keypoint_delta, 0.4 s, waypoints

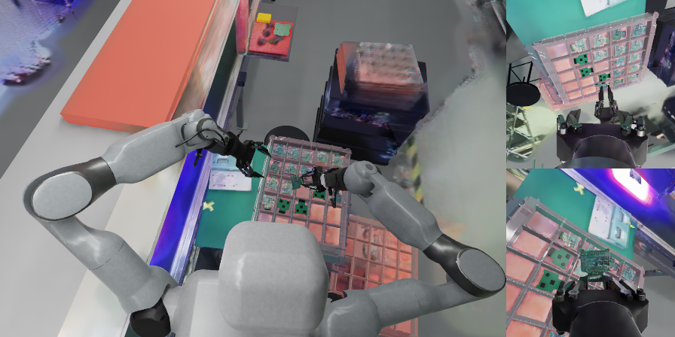R 209 1037 531, -41 83 37, -17 -47 87, 28. L 55 852 489, 65 76 2, 31 -30 90, 73. Camera 1244, 1 87 49, 100 -2 0

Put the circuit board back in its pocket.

R496552553565511503552544443 L493494500502498505500500496
